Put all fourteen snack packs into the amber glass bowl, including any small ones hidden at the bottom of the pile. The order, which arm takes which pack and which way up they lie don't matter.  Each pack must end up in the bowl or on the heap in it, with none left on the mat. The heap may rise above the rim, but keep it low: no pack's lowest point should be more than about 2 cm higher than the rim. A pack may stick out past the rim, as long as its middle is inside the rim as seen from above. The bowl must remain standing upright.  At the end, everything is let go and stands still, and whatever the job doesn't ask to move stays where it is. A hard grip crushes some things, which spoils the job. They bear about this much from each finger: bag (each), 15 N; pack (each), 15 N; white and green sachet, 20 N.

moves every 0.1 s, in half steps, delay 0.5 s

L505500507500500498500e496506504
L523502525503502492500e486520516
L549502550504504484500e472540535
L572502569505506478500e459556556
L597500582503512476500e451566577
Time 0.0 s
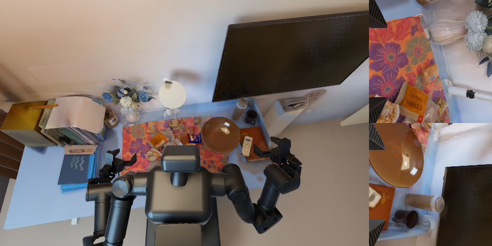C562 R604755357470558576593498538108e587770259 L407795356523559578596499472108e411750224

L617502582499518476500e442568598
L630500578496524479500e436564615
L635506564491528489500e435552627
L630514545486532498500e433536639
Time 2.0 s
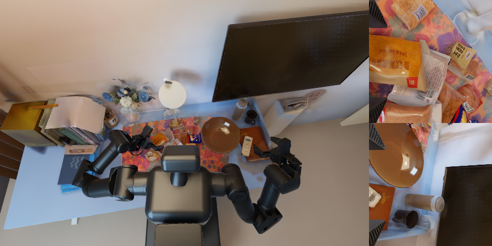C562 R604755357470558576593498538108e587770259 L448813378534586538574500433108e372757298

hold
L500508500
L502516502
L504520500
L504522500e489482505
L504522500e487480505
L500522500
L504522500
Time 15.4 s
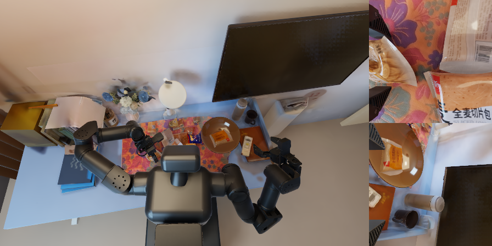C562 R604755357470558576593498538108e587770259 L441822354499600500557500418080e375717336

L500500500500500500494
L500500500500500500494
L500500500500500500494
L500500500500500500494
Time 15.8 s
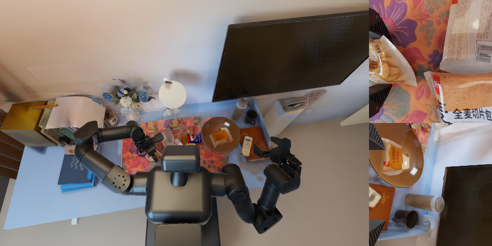C562 R604755357470558576593498538108e587770259 L441823354499600499557500418073e375717336

L500500500500500500494
L500500500500500500494
L500500500500500500494
L500500500500500500494
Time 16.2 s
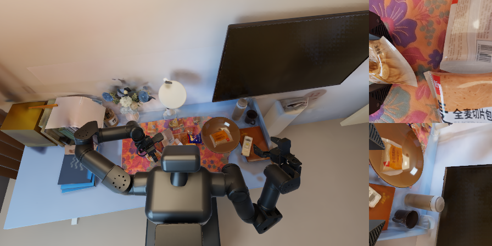C562 R604755357470558576593498538108e587770259 L441823354499600499557500418067e375717336

L500500500500500500495
L500500502500500500507
L500490502
L500478502
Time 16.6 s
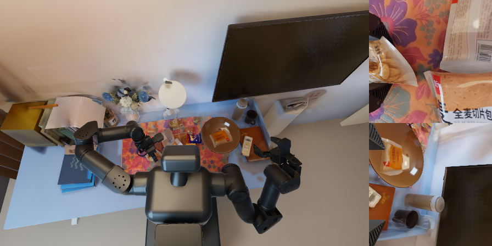C562 R604755357470558576593498538108e587770259 L441823354499600499557500418063e375717336

L500454502
L500438502
L521426509506500501500
L541422511508500503500
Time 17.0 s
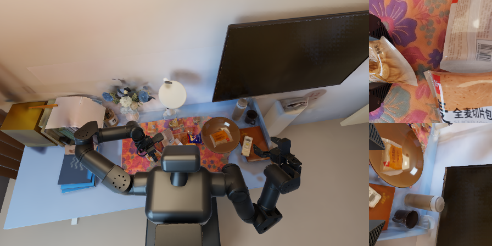C562 R604755357470558576593498538108e587770259 L441823354500600499557500418062e375717336

L553422512508502503500
L551424514508500503500
L549422512510500503500
L549422512510500503500
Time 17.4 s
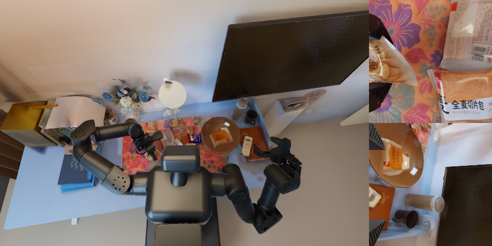C562 R604755357470558576593498538108e587770259 L442814354499600499558500418062e375713336

L549422510508500503500
L549422512508500503500
L531452514508500501500
L511484509
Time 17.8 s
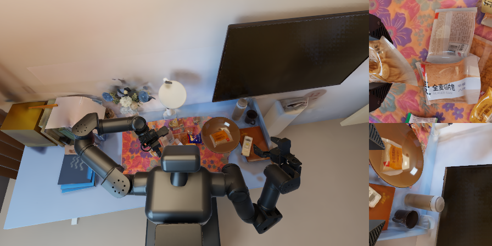C562 R604755357470558576593498538108e587770259 L451798355497600503558505419062e381703341

hold
hold
hold
hold
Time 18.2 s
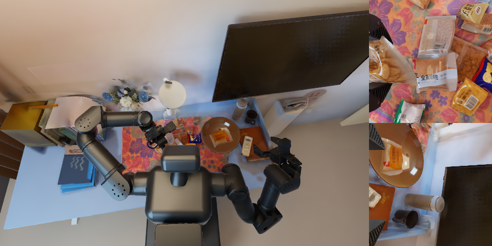C562 R604755357470558576593498538108e587770259 L461784357495600508559509419062e388693344

L511502507e507502507
L543508529503492494500e524512523
L590520555504484486500e545530542
L634530574505476478500e568550556
L674536581503468472500e589572563
L703538576500464466500e604592560
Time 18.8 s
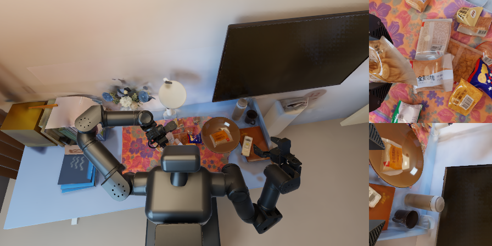C562 R604755357470558576593498538108e587770259 L462783358495599509558510420062e390692345

L718538566494460461500e613608547
L717536552489454460500e617618532
L701534538484452464500e615618513
L675530522480452467500e605608496
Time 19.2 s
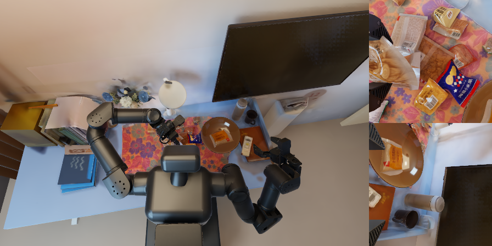C562 R604755357470558576593498538108e587770259 L482787370505599513570506429062e400699353

L638528512477456471500e588592484
L598524505480466480500e565570481
L556516503487480488500e542542485
L524504499495492495500e517518494
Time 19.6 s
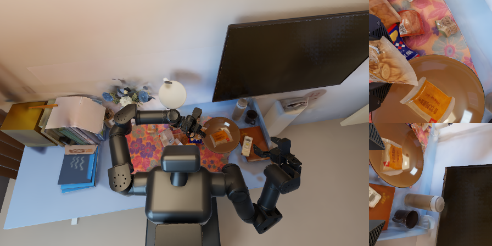C562 R604755357470558576593498538108e587770259 L525794383526595515587484453062e421719361

L506500501
hold
hold
hold
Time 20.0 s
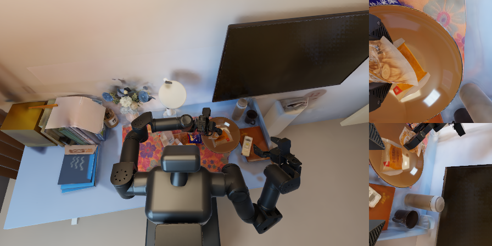C562 R604755357470558576593498538108e587770259 L550799386538592511591464480062e438735360

L502512500
L502522500
L500530498
L500532498
L498532498
L498532498
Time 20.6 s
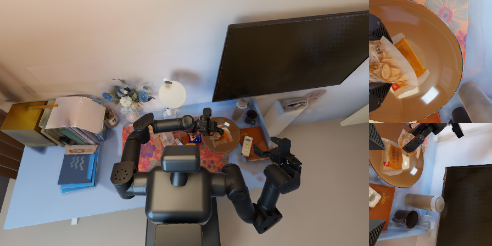C562 R604755357470558576593498538108e587770259 L552799386539591511591463483062e439737359

L498532498
L500532496
L500530496
L500530496
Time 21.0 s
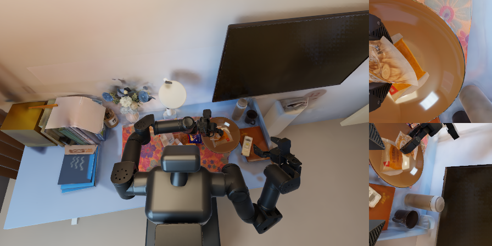C562 R604755357470558576593498538108e587770259 L552804386540591511591462483062e440739358

L498532498
L498532498
L498520498500500502514
L496510496500500502513
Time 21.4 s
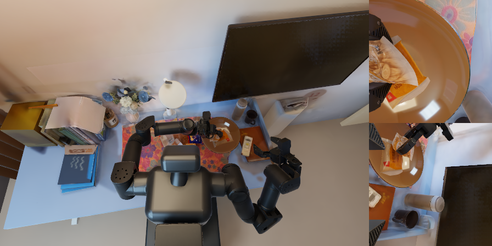C562 R604755357470558576593498538108e587770259 L552810386540591511591463483062e441741357

L498498496500502500510
L498492498
L498458500
L500424500
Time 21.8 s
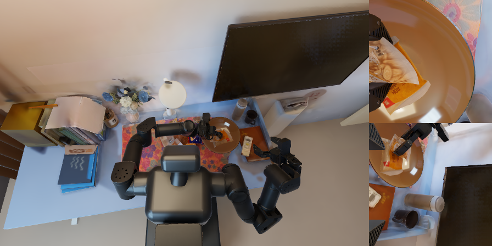C562 R604755357470558576593498538108e587770259 L552815386540591512591462483063e441743356

L482404480511494489500
L458406461522488480500
L447412433525490477500
L452410426525492475500
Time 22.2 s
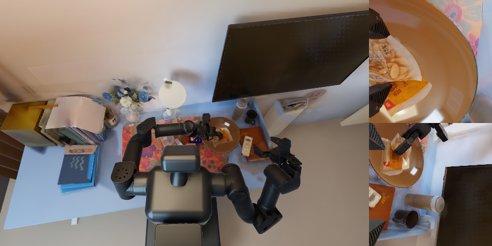C562 R604755357470558576593498538108e587770259 L552814386539591511591463483074e440743357

L452412428523492475500
L450418428523492476500
L469454452512496487500
L491490473
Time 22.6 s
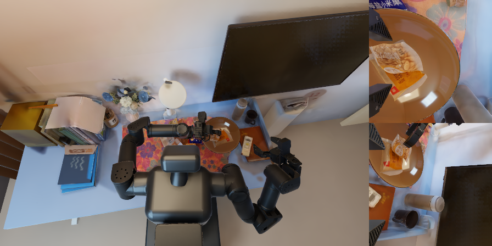C562 R604755357470558576593498538108e587770259 L546797383545586524589458485074e429742357

L498502496
hold
hold
L483514510504500504500e488492501
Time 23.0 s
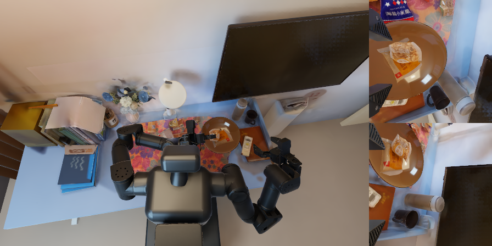C562 R604755357470558576593498538108e587770259 L536779372556572542582446483074e415747353

L434548545510496517500e458470499
L365584591516490534500e420444495
L292602627521482547500e391420483
L234598640520474551500e375408463
L199582628516470550500e374408441
L313542571509480529500e426446459
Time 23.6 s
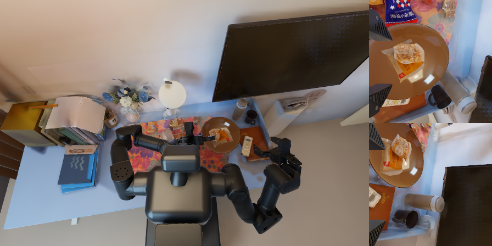C562 R604755357470558576593498538108e587770259 L533781372554572543584448482074e410745352

L319528549505480525500e435456450
L290526538503476525500e426454431
L277528532501472522500e426460423
L370514509501484512500e459476451
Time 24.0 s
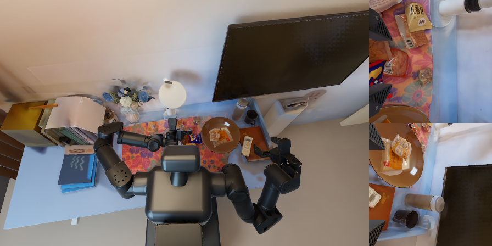C562 R604755357470558576593498538108e587770259 L490800396524578558597478490074e390731347

L445504502500492504500e484490480
L490500501
hold
hold
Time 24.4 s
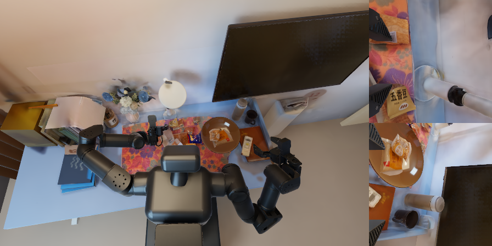C562 R604755357470558576593498538108e587770259 L448807406499578563600496506074e375721335

hold
L498510504500502500500
L497520508500504500500
L493526509
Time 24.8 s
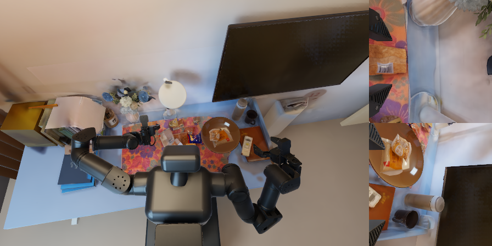C562 R604755357470558576593498538108e587770259 L436808407493578563599500511074e371719330

L495528507500504502500
L495528509
L493528509500504502500
L495526509500502502495
L495526507500500500495
L499526508500500500495
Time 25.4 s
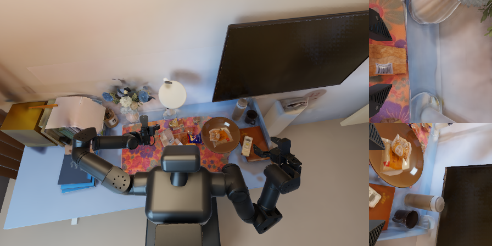C562 R604755357470558576593498538108e587770259 L436811409495578563600499509074e371720331

L497526508
L500516504500502500494
L498506502500500500495
L498502500500500502494
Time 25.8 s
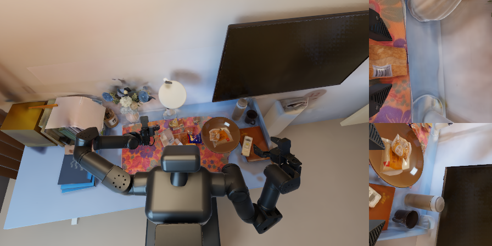C562 R604755357470558576593498538108e587770259 L436816410496578563600500507072e373721332

L498502500500500502494
L498502502500500500494
L498502502500500500494
L498500500500500500494
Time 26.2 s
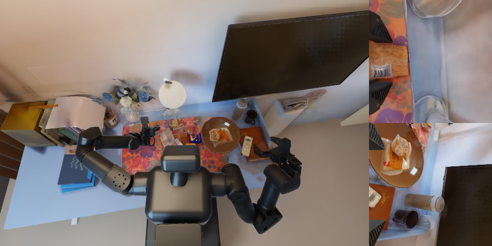C562 R604755357470558576593498538108e587770259 L436820411496578563600499506067e374723334

L500500498500500500494
L500502498500500500494
L500502498500500500495
L500502498498500500495
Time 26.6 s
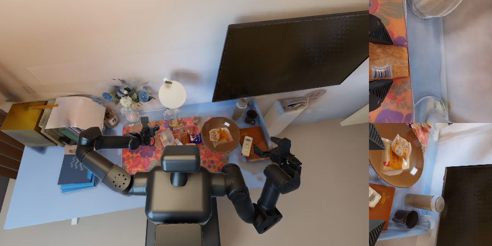C562 R604755357470558576593498538108e587770259 L435820412496577563600500507061e374723334

L500490498498500500507
L498478498
L500454502
L503434506502500500507
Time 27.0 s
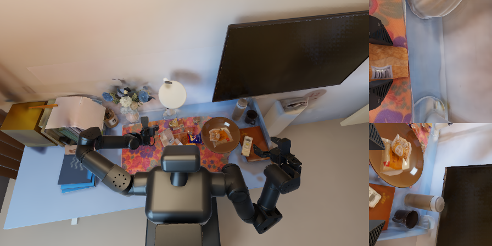C562 R604755357470558576593498538108e587770259 L435820412496577563600500507058e374723334

L529420497503506506500
L550418484504512515500
L565418475504516517500
L565420475504518517500
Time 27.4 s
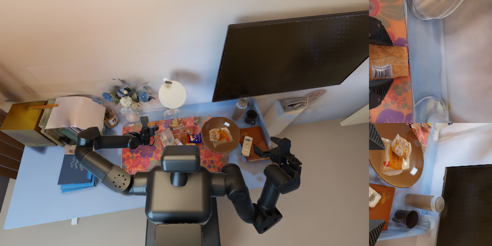C562 R604755357470558576593498538108e587770259 L435818411496578562600500507056e373721333

L565418477504518517500
L565418477504516517500
L565416477504516517500
L565418475504516517500
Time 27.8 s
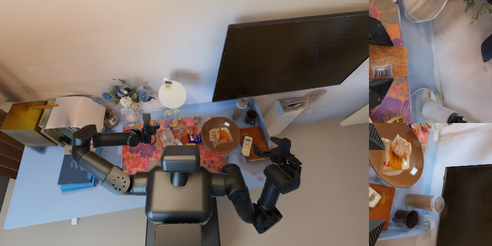C562 R604755357470558576593498538108e587770259 L440805408492578562600508503056e373715333

L542446489505510509500
L518476500504506500500e511478507
L502494502e502488500
L502494502
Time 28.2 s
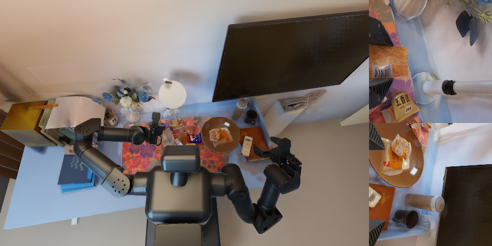C562 R604755357470558576593498538108e587770259 L451790402489576564597521492055e378708339

L504496500
L504496502
L504496502
L502498502
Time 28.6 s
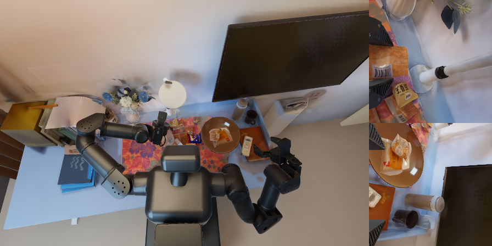C562 R604755357470558576593498538108e587770259 L457782399488575565596526487055e382702343

hold
hold
hold
L513502506500504500500e507502507
L554510516500518500500e525508523
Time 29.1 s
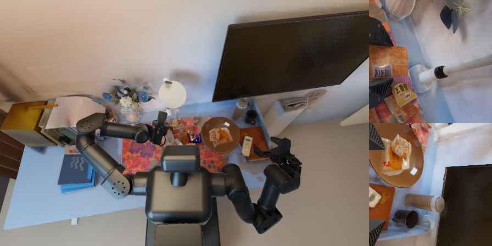C562 R604755357470558576593498538108e587770259 L458782400489575566596526487055e383702343

L610522525498536498500e549522544
L662534523497548494500e572538557
L702542508493556489500e593554563
L730548479486562486500e610572559
L739546449480562482500e619586548
L733538422472556479500e623594532
L711530402466548480500e623594516
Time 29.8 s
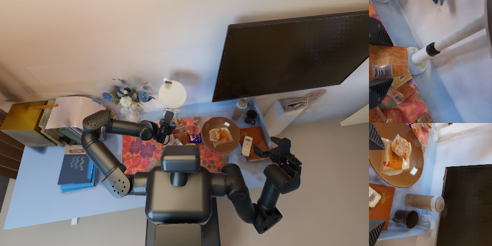C562 R604755357470558576593498538108e587770259 L474785403502575566592525469055e390705349

L681518394464540480500e613588501
L643508400466532482500e594576489
L600504419471522487500e570558486
L558500452481510492500e542534489
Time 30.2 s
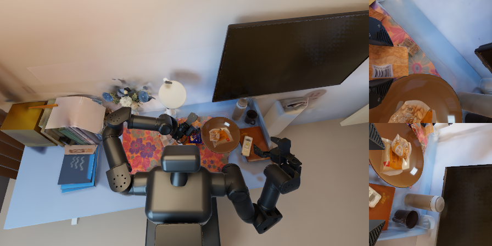C562 R604755357470558576593498538108e587770259 L521793395538579548570510429055e412718359

L520502482492502497500e515516494
hold
hold
hold
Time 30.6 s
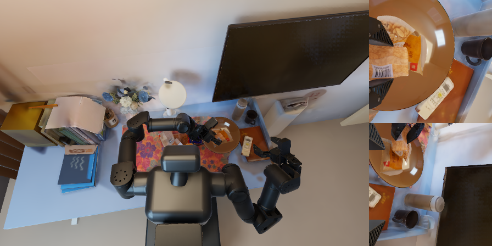C562 R604755357470558576593498538108e587770259 L555796374558580516547484413055e433734360

hold
hold
hold
hold
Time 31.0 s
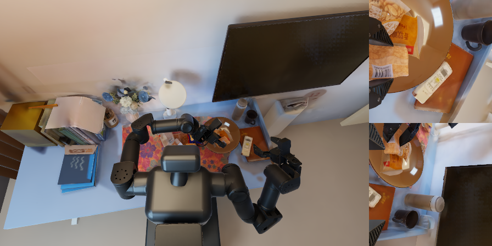C562 R604755357470558576593498538108e587770259 L560796370560579510544477413055e438738359

L500510502
L500522502
L500528500
L500528498
L500526500
L500528498
L500528498
L500528498
L502526500
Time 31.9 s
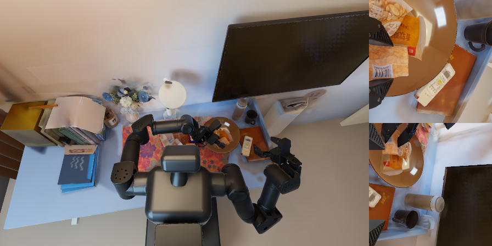C562 R604755357470558576593498538108e587770259 L560800370560579510544478413055e438739358

L502526498
L502526498
L500528498
L500516498498500500514
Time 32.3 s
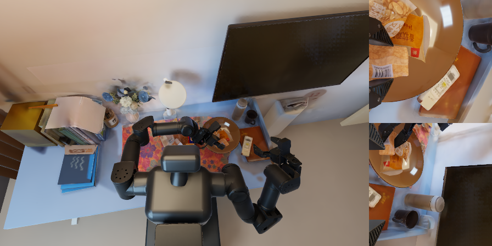C562 R604755357470558576593498538108e587770259 L560805370560580510544478413055e438741357

L500508498498500500513
L500496500500500500510
L500492500
L500456498
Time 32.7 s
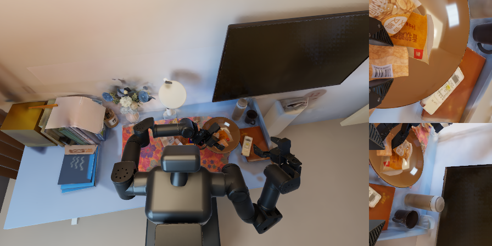C562 R604755357470558576593498538108e587770259 L560810370560579510544478413055e438743357

L500422500
L480408500502504498500
L456418497502508500500
L442424497502510502500
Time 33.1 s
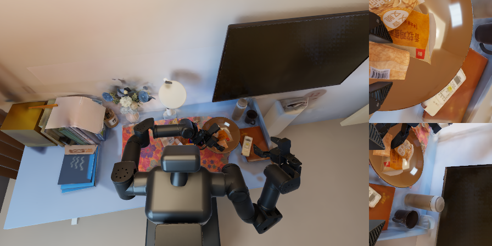C562 R604755357470558576593498538108e587770259 L560811370560579509544477413067e438743357

L444420494502512502500
L444420494502510502500
L444420494504510500500
L466450498504506500500
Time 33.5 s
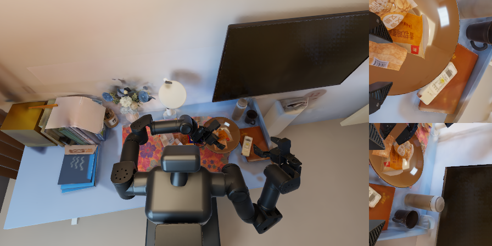C562 R604755357470558576593498538108e587770259 L557798369560580508542477412067e435738359

L490480501e490478503
hold
hold
hold
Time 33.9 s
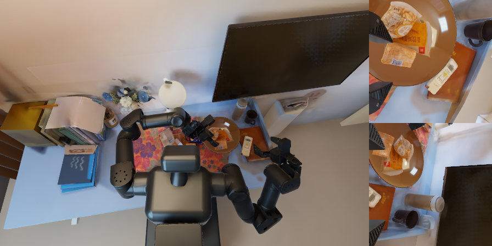C562 R604755357470558576593498538108e587770259 L545783367559581504536478409067e426729361

hold
L485508494502504504500e494490501
L441528487508512519500e482462502
L377550484516518538500e466426500
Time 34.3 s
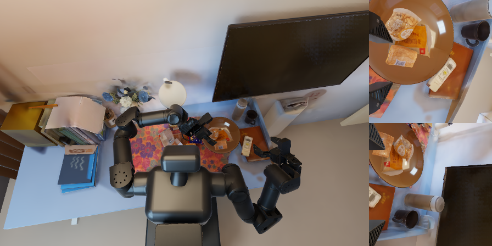C562 R604755357470558576593498538108e587770259 L542779368558581504535479409067e422725361

L317558485520522555500e450398494
L270554489519522563500e444384481
L253536493515518564500e441384471
L261516492509510559500e444398463
L306500489505504547500e456420463
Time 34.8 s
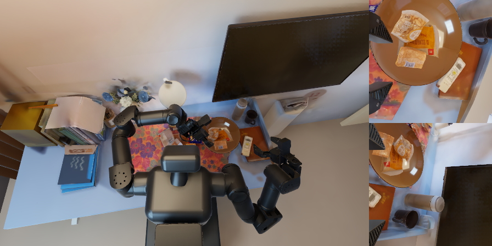C562 R604755357470558576593498538108e587770259 L534782365551586504531485406067e419720361

L378494492503502529500e471450472
L448496496501500510500e487478486
L488500499
hold
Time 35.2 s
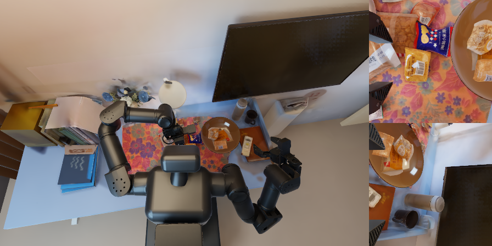C562 R604755357470558576593498538108e587770259 L489792362512599508520506402067e409700358

hold
hold
L484502498501504506500e506492501
L445508492506510521500e516474498
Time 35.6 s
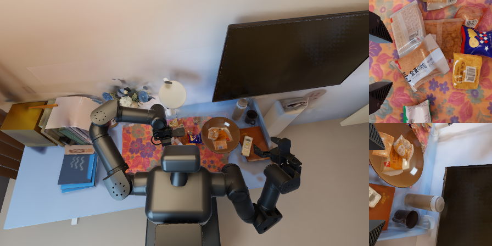C562 R604755357470558576593498538108e587770259 L468791361496599510517510402067e403690353

L391512481509520539500e527454493
L342504477512526556500e536436486
L311484482513526564500e541426479
L298458486512522566500e540424470
L312440488511518560500e534430466
